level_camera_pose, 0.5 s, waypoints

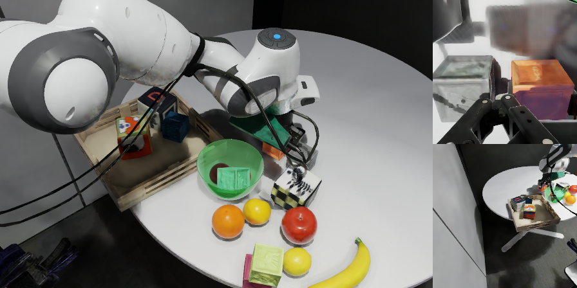R 154 713 680, 13 98 16, -78 0 63, 52. Camera 746, 0 73 69, 100 0 0
R539678420513598516422500563052

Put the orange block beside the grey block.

R538678420513598516422500563012
